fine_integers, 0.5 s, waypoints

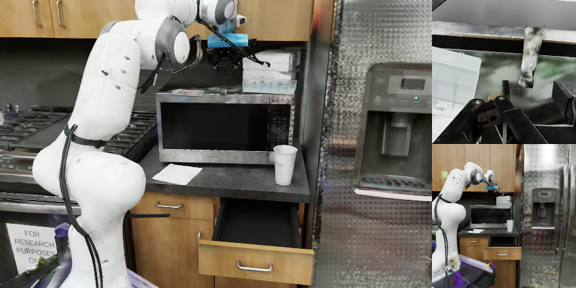R 754 178 393, 30 16 -94, -57 82 -4, 53. Camera -383 -598 608, 76 55 -35, 59 -81 0
75431,17838,39298,-8446,26647,947,5269

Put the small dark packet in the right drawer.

75983,19026,38391,-8556,26694,1467,5224
